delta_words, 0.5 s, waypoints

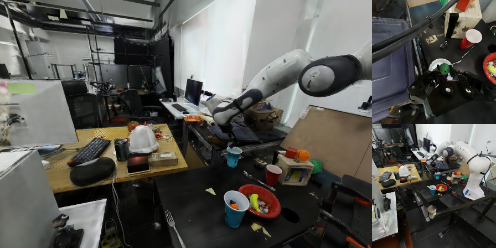R 330 438 827, 56 83 3, 2 2 -100, 33. Camera 602, 1 36 93, 100 -4 0

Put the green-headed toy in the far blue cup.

R right 9 up 3 away 2 tipnear 1 ccw 1 tipright 1 close 33
